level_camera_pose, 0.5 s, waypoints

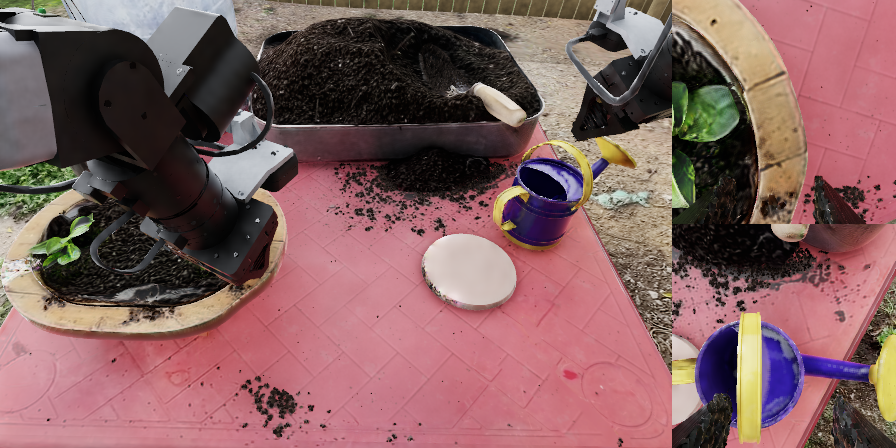R 306 299 440, -20 89 40, 91 1 42, 51. L -96 341 275, 16 95 28, 87 0 -50, 39. Camera 470, -1 73 69, 100 1 0
R577575360480589540591501542051 L476585319516595528587500450039

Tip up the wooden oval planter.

R576571358479589540590501544051
